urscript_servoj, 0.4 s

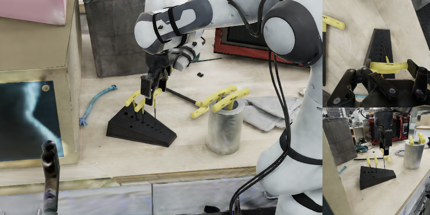R joints 10 -2 22 -129 7 127 -29, 426 291 149, -3 6 -100, -82 56 6, 79. Camera -706 421 996, 78 -10 -61, -13 -99 0
servoj([0.1795, -0.0429, 0.3888, -2.2574, 0.1163, 2.2166, -0.5028])
rq_move(26)

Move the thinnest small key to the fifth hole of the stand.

servoj([0.1916, -0.0109, 0.4080, -2.2464, 0.0436, 2.2945, -0.4322])
rq_move(142)
